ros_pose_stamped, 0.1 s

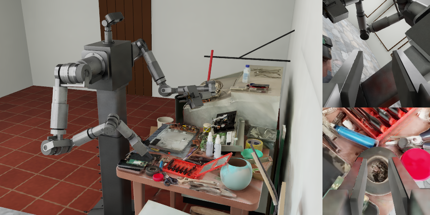R 378 -307 103, 48 38 -79, 62 -78 0, 16. L 411 142 283, -52 -85 9, -51 39 76, 23. Camera 938 -1680 917, -32 88 -34, 94 34 0
right_pose: {position: {x: 0.3779, y: -0.3069, z: 0.1029}, orientation: {x: -0.895, y: -0.311, z: -0.303, w: 0.106}}
right_gripper: {position: 0.0163}
left_pose: {position: {x: 0.4110, y: 0.1424, z: 0.2833}, orientation: {x: 0.549, y: -0.393, z: 0.057, w: 0.735}}
left_gripper: {position: 0.0225}

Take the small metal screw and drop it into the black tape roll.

right_pose: {position: {x: 0.3789, y: -0.3078, z: 0.1132}, orientation: {x: -0.895, y: -0.309, z: -0.304, w: 0.105}}
right_gripper: {position: 0.0152}
left_gripper: {position: 0.0212}
